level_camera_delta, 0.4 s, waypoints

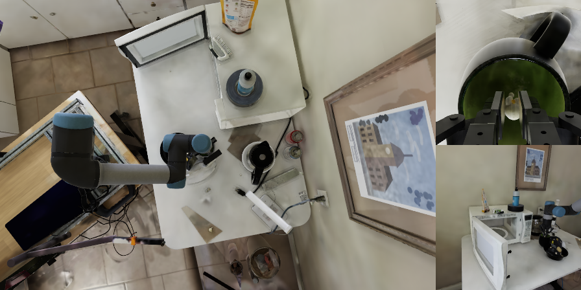R -61 1408 79, 1 100 0, -81 0 -59, 13. Camera 1525, 0 100 6, 100 0 0

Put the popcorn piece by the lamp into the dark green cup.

R498523500500500501501
